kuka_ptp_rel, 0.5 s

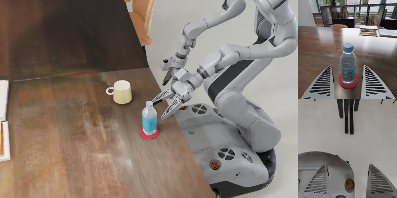R joints -81 1 0 -102 -1 -54 0, 255 -232 -217, 29 -1 -96, -1 -100 1, 119. L joints 87 -4 1 -135 -2 34 13, 486 282 115, 86 20 -47, 22 -98 0, 90. Base. Camera 963 1703 1408, -23 -74 -63, -96 29 0

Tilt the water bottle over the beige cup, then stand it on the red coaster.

L: PTP_REL {A1 3.93, A2 0.68, A3 1.17, A4 -4.70, A5 -0.45, A6 0.80, A7 1.21}
L: GRIP(90.8)
